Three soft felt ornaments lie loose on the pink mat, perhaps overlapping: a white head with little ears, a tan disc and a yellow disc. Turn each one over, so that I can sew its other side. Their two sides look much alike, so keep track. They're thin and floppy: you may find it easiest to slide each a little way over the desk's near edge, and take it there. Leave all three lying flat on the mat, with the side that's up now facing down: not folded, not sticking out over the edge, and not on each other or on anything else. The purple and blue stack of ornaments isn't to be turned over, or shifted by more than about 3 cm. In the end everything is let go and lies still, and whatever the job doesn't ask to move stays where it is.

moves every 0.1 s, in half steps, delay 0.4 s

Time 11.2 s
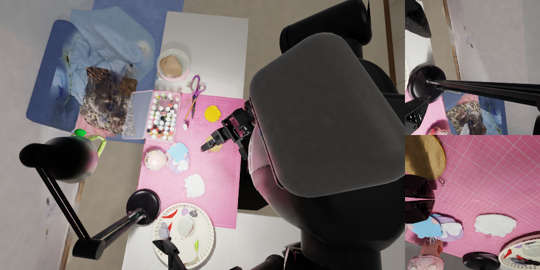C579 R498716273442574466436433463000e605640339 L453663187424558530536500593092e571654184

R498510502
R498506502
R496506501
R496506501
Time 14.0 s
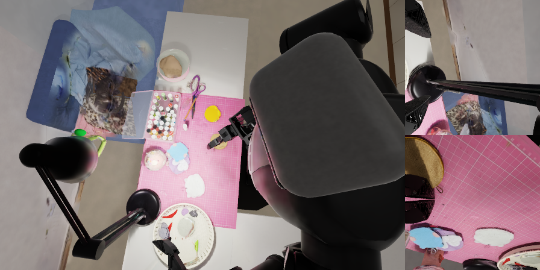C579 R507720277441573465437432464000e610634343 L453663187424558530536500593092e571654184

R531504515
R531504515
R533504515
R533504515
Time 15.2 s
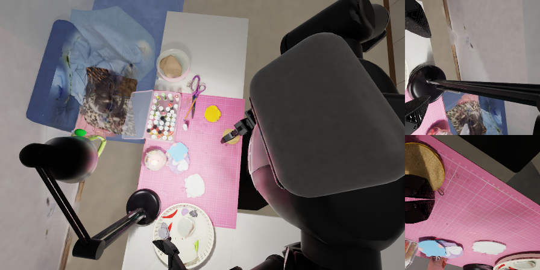C579 R523719284441573465437431464000e617622350 L453663187424558530536500593092e571654184

R507488507
R509496507
R509494507
R507494505
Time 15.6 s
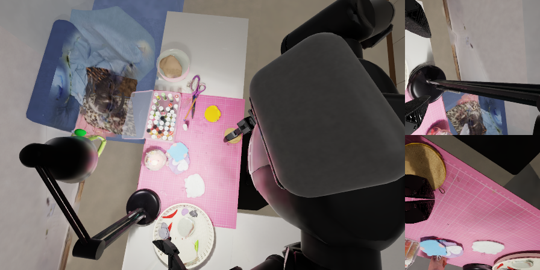C579 R525717284442574465436432463000e619619351 L453663187424558530536500593092e571654184

R507496505
R507496505
R507496505
R507494505
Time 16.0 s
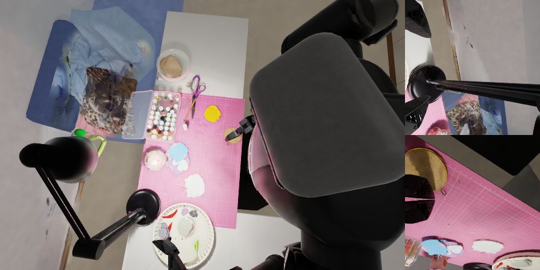C579 R527716285442574465436432463000e619617352 L453663187424558530536500593092e571654184

R505494505
R507496505
R507496505
R507496505
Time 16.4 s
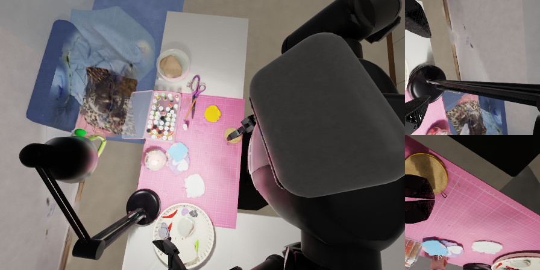C579 R529715286442574465436432463000e620615353 L453663187424558530536500593092e571654184

R503496506
R501496504
R498496502
hold
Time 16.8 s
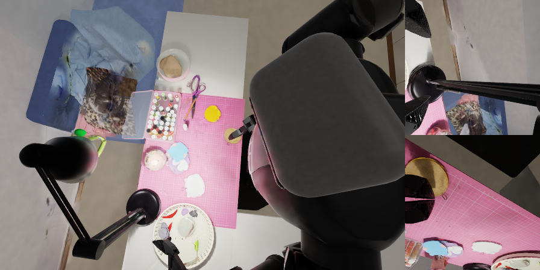C579 R530715286442574465436432463000e620613353 L453663187424558530536500593092e571654184

R496498501
hold
hold
R486502502
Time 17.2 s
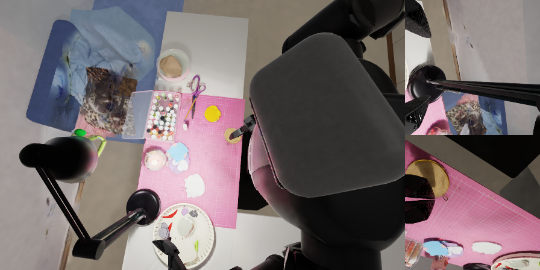C579 R531714287442574465436432463000e620613354 L453663187424558530536500593092e571654184

R476504504
R470508505
R470510503
R476508504
R478508504
R476512504
R472512503
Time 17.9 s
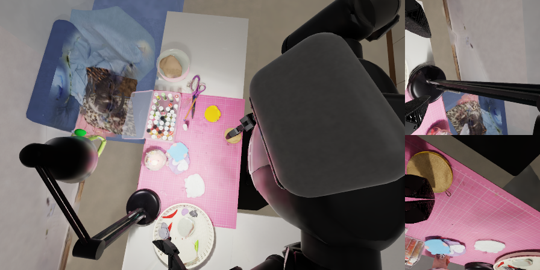C579 R526715287442573465436432463000e619616354 L453663187424558530536500593092e571654184

R476510504
R484514503
R490520502
R498516500
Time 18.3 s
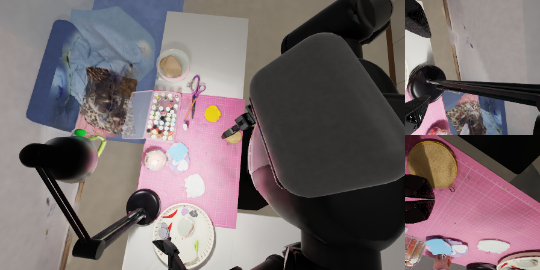C579 R521717288442573465437432463000e616620354 L453663187424558530536500593092e571654184

R504510497
R516506497
R524504498
R522504498
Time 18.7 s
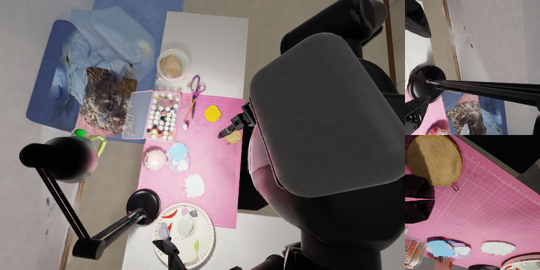C579 R519719289441573466437432463000e615622353 L453663187424558530536500593092e571654184

R518504499
R514502500
R512486500
R508470499
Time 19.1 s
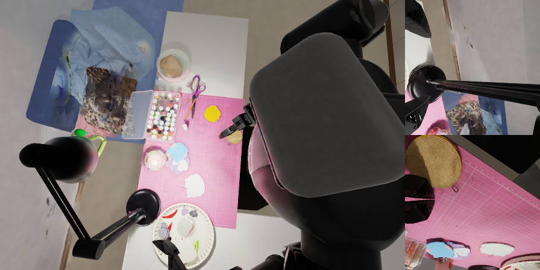C579 R521720289441573466437432463000e616621353 L453663187424558530536500593092e571654184

R508476501
R512490500
R514498502
R512498500
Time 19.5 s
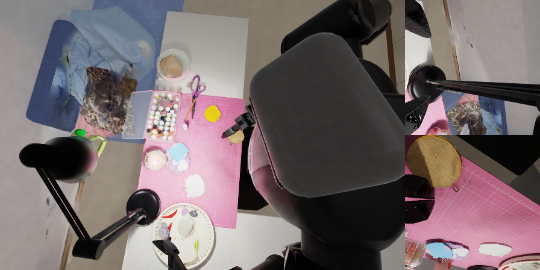C579 R523718289441573466437432463000e617619354 L453663187424558530536500593092e571654184

R512498500
R510498500
R510498500
R511498502
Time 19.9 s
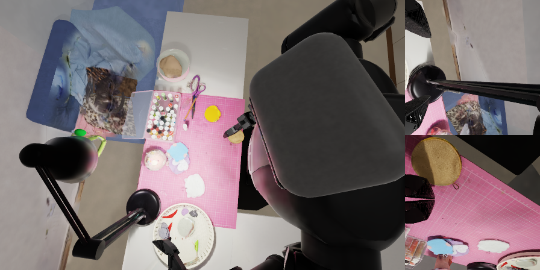C579 R525715289441573465436432463000e618616355 L453663187424558530536500593092e571654184

R510498500
R512498500
R510498500
R512498500
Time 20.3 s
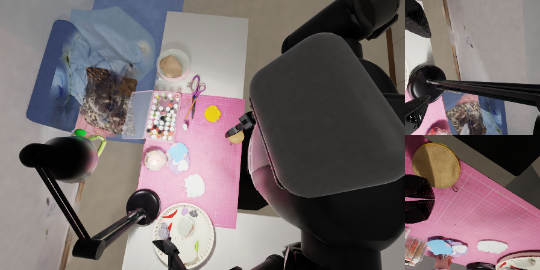C579 R526715289441573465436432463000e619615355 L453663187424558530536500593092e571654184

R510498500
R508500501
R504500499
hold
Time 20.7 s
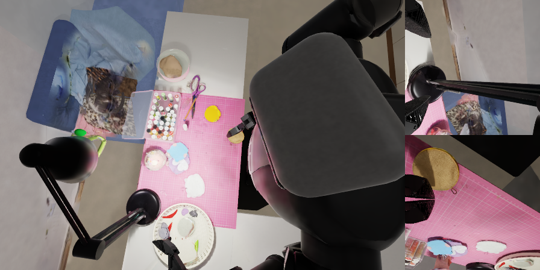C579 R528714289441573466436432463000e619613355 L453663187424558530536500593092e571654184

hold
hold
R512498502497500505514
R525496504494500511512
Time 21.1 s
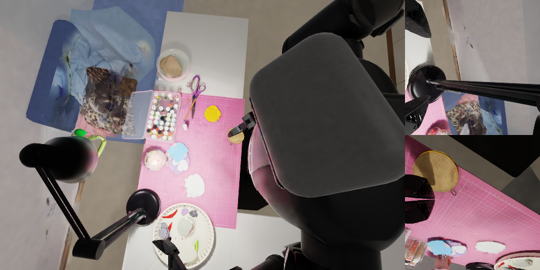C579 R529714289441573465436432463000e620612356 L453663187424558530536500593092e571654184

R536502508494498511509
R536502510493498509500
R524504508497500505500
R525504506497500507514
R525498506494500511514
R535502506493500509510
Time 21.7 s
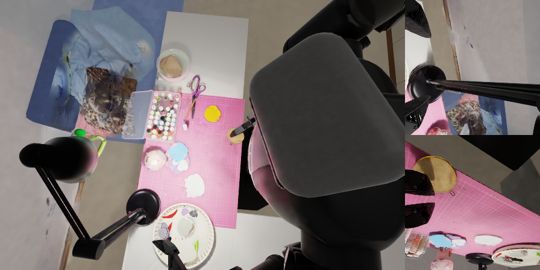C579 R534712290435565461444424467010e621608357 L453663187424558530536500593092e571654184

R534500509494500511500
R532502507493500509500
R532506507493500509514
R532504507492500511514
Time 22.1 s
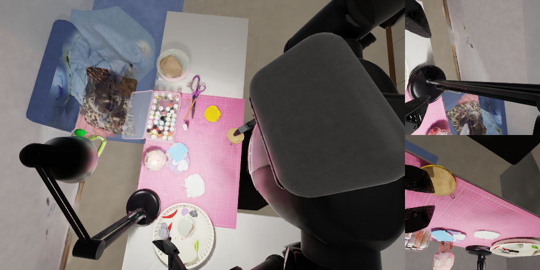C579 R537712291431560459449420470022e621606357 L453663187424558530536500593092e571654184

R534506507492500513510
R530506507492500513500
R523516506492500513509
R517526505490500514508
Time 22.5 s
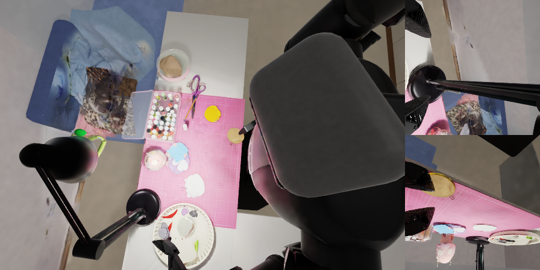C579 R543711292426550456457414474030e622605357 L453663187424558530536500593092e571654184

R513532506490500514506
R509530507492500513500
R498526498496500511500
R489522492497500507500
